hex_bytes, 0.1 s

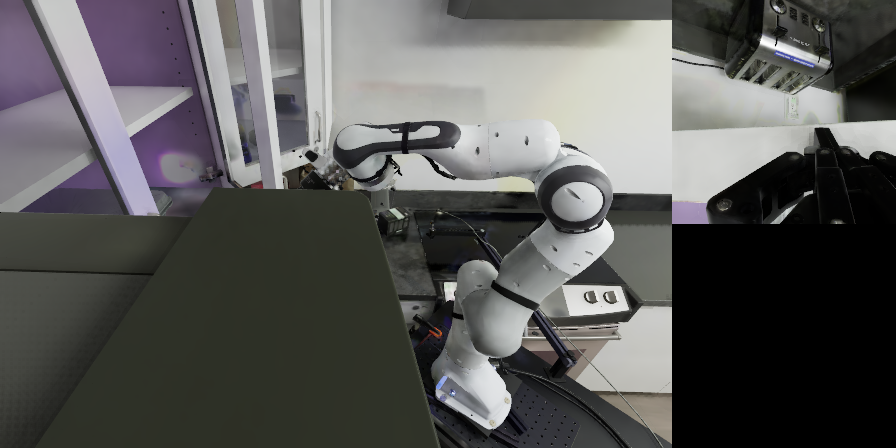R -151 506 691, -72 62 -31, 42 2 -91, 0. Camera 989, 0 59 81, 100 0 0

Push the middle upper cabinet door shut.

78D83688C84380283BFF1
